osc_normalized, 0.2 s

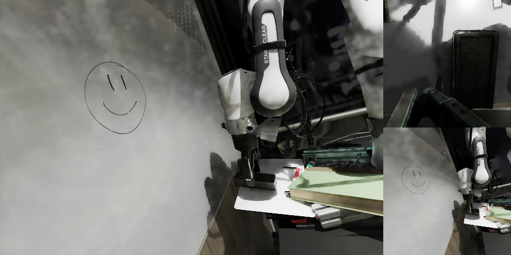R 380 43 78, 12 1 -99, 9 100 2, 83. Camera 204 602 419, 49 -86 -18, -83 -39 -39

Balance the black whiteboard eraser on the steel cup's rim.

[0.000, 0.000, 0.000, 0.000, 0.000, 0.000, -0.85]
